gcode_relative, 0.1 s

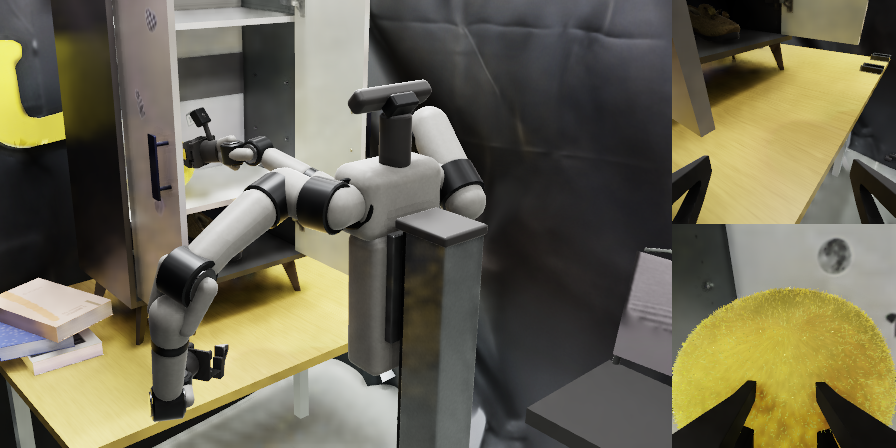R 783 57 446, 88 46 -13, 47 -88 -1, 31. L 332 253 147, 56 -82 -8, -83 -56 -2, 89. Base. Camera -1003 979 968, 73 -59 -34, -63 -78 0

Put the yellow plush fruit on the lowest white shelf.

T1 G91 G1 X-0.1 Y0.4 Z0.5 A0.0 B0.0 C0.0 S0.0
T2 G91 G1 X0.0 Y0.0 Z0.0 A0.0 B0.0 C0.0 S89.6
